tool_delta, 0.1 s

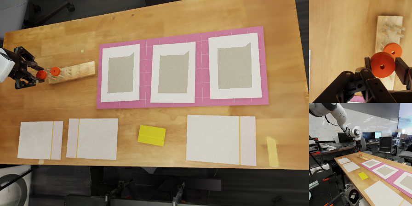R -577 579 212, -3 100 1, -15 -1 99, 37. Camera 706, -26 95 16, 97 26 0

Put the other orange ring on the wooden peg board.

R534532537502496503464
